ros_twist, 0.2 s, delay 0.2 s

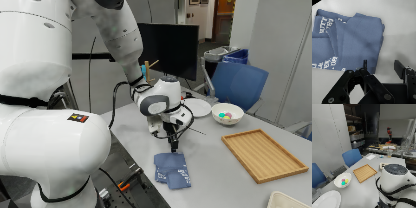R 423 171 55, 2 1 -100, 41 91 2, 59. Camera 61 -300 631, 46 74 -50, 83 -56 -7

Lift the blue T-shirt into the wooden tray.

twist: {linear: {x: 0.004, y: 0.002, z: -0.002}, angular: {x: -0.01, y: -0.01, z: -0.04}}
gripper: {position: 0.060}
